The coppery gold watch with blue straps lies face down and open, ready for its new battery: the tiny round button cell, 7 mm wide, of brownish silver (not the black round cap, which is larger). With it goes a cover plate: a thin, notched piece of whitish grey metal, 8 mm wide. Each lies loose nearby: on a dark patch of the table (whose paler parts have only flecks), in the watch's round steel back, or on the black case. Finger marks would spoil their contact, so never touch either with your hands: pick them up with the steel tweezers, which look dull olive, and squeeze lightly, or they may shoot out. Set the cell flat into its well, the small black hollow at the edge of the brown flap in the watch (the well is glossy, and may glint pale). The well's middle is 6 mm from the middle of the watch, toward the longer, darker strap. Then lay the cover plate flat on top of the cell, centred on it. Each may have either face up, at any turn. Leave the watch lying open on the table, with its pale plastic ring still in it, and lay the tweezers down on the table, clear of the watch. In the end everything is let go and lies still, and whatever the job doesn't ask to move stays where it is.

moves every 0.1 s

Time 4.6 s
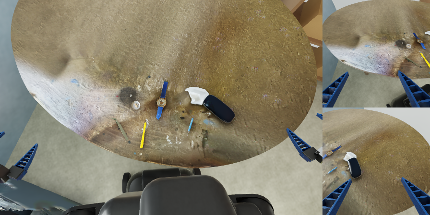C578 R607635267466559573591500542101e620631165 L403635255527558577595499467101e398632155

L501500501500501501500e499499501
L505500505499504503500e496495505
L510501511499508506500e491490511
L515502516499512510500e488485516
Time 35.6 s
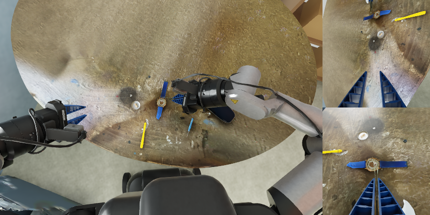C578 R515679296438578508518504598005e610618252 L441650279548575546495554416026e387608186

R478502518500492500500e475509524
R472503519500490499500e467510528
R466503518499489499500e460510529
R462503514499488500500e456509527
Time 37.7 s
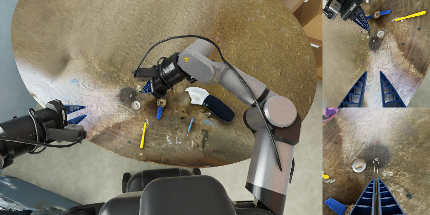C578 R486682304439578484484507598005e576624271 L441650279548575546495554416026e387608186

R498504500
R498505500
R499505499
R499504499
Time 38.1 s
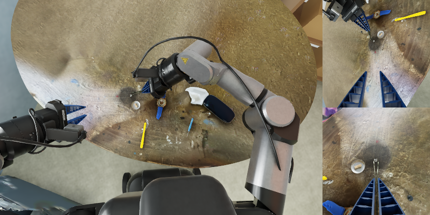C578 R485683304439578485484507598005e575625271 L441650279548575546495554416026e387608186

R499503499
R499503499
R500503500
R501502500
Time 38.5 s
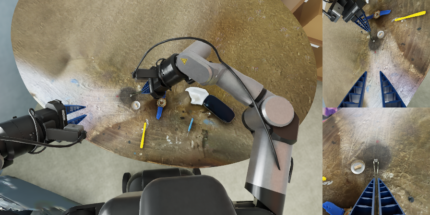C578 R485684304439578484484507598005e575625271 L441650279548575546495554416026e387608186

hold
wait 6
R500500500500500500494
R500500500500500500494
R499500500500500500504
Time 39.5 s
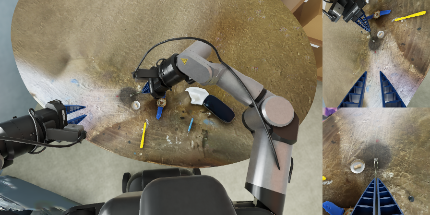C578 R485684304439578484484507598003e575625271 L441650279548575546495554416026e387608186

hold
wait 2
R500497500
R500494500
R500489500
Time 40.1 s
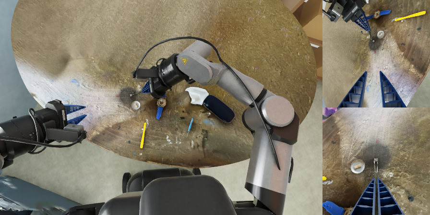C578 R485684304439578485484507598004e575625271 L441650279548575546495554416026e387608186

R499485499
R499490499
R499496500
R500498500
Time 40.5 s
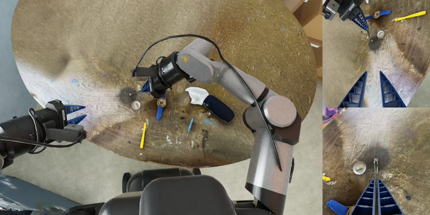C578 R485680304439578485484507598004e575623271 L441650279548575546495554416026e387608186

hold
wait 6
R508500500e507499498
R528501500e525499494
R552503497501500500500e545498486
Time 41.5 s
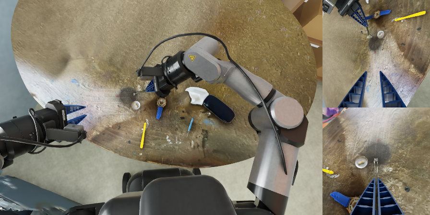C578 R492679304439578485483506598004e581622269 L441650279548575546495554416026e387608186

R567504492e557497478
R568504486501501500500e557495473
R559504483e548494472
R538503487e530496480
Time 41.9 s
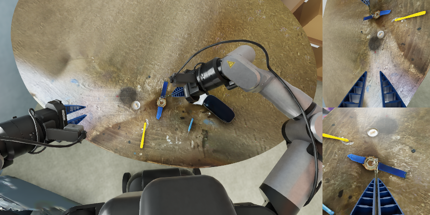C578 R517680300439578486484505599004e601620260 L441650279548575546495554416026e387608186

R515502494e511499492
R503502497
R500502498
hold
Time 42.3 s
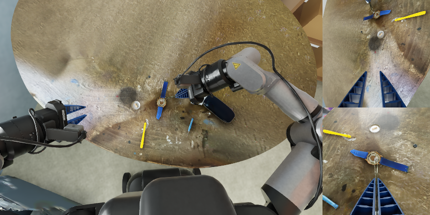C578 R519680299439578486484505599004e603620258 L441650279548575546495554416026e387608186

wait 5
R499501500
R498502499
R497503499
R496504499
R497503499
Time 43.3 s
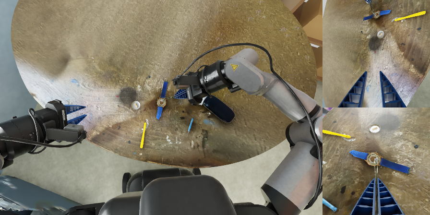C578 R518681298439578486484505599004e603621259 L441650279548575546495554416026e387608186

R498503499
R498504499
R499504499
R499502499
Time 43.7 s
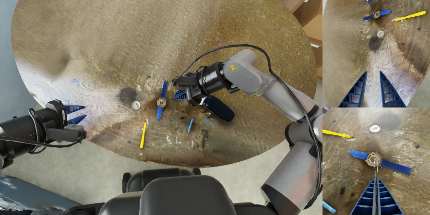C578 R517682298439578486484505599004e603621259 L441650279548575546495554416026e387608186

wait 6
R500501500
R500502500
hold
hold
hold
hold
R500500500500500500496
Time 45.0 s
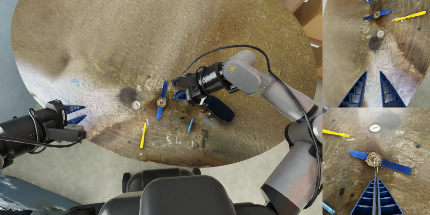C578 R517683298439578486484505599003e603621259 L441650279548575546495554416026e387608186

hold
R500500500500500500505
R500500500500500500506
R500500500500500500505
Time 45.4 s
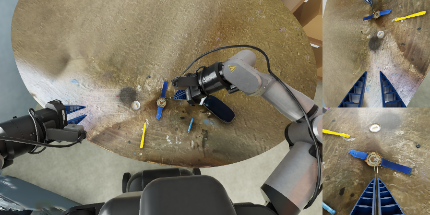C578 R517683298439578486484505599005e603621259 L441650279548575546495554416026e387608186

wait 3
R500499500
R500497500
R500495500
R500492500
R500490501
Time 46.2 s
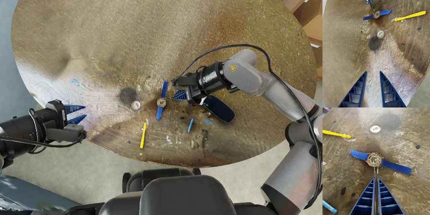C578 R517682298439578486484505599005e603621259 L441650279548575546495554416026e387608186

R499488501
R500492501
R500496501
R500498501
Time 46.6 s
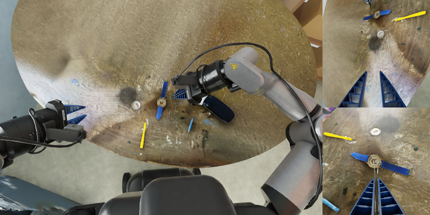C578 R517680298439578486484505599005e603620259 L441650279548575546495554416026e387608186

hold
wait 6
R491500503500499501500e495502504
R467502510500499505500e480510514
R439504516500499510500e463519522
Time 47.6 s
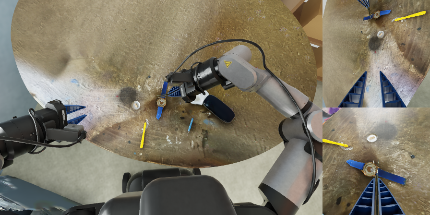C578 R511679300437576486483504598005e599621261 L441650279548575546495554416026e387608186

R421506516499499513500e450526525
R417508511497500513500e445527521
R428508505496501511500e450523514
R453506500497500507500e467515507
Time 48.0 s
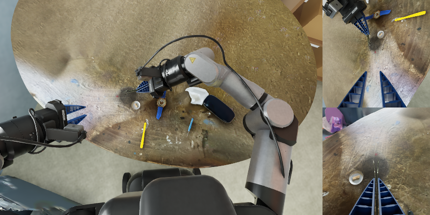C578 R477682305424562483482505598005e578631270 L441650279548575546495554416026e387608186

R481504500e486507502
R496502501
hold
hold
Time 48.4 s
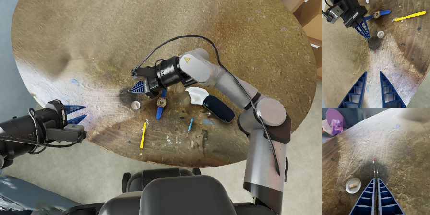C578 R475682305423561483482505598005e575633270 L441650279548575546495554416026e387608186

hold
R500506500
R499510500
R499511500
R500510500
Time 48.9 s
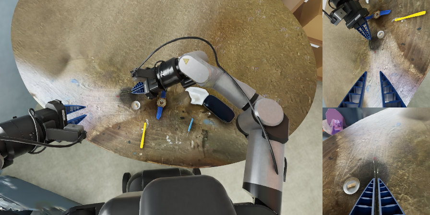C578 R474685305422561483482505598005e574634270 L441650279548575546495554416026e387608186

R501508500
R501506500
R501504500500500499509
R501503500500500499509
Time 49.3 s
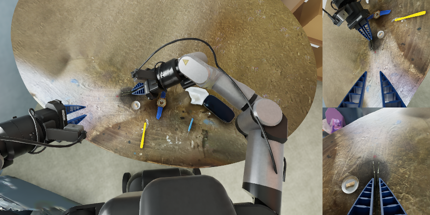C578 R474686305423561483482505598011e574635270 L441650279548575546495554416026e387608186

R501498500501500500505
R501493501
R503488501
R504485501
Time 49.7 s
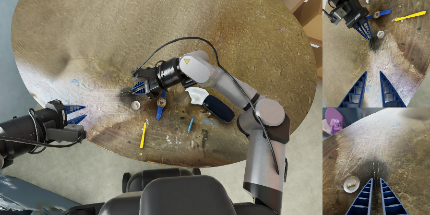C578 R475684305423561483482505598014e575633270 L441650279548575546495554416026e387608186

R503488501
R504489501
R506487500
R507485501
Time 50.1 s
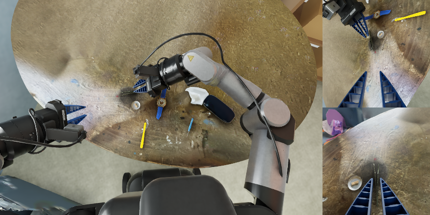C578 R477679305423561483482505598014e577631270 L441650279548575546495554416026e387608186

R507486501
R505490501
R502495500
hold
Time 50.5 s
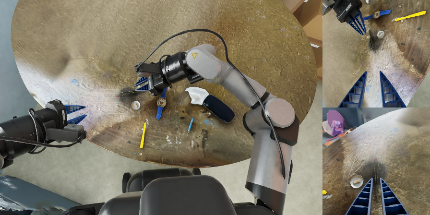C578 R479676306422561483482504598014e578629270 L441650279548575546495554416026e387608186

hold
hold
hold
hold
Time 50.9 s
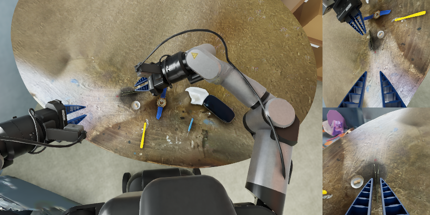C578 R479676306423561483482504598014e578629270 L441650279548575546495554416026e387608186

hold
hold
hold
hold
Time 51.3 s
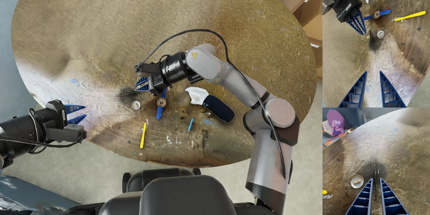C578 R479675306423561483482504598014e578629270 L441650279548575546495554416026e387608186

hold
hold
hold
hold
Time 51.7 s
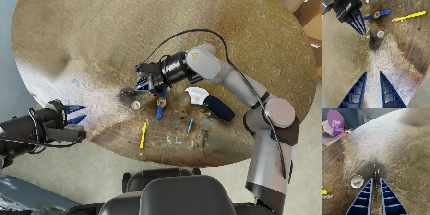C578 R479675306423561483482504598014e578629270 L441650279548575546495554416026e387608186

done
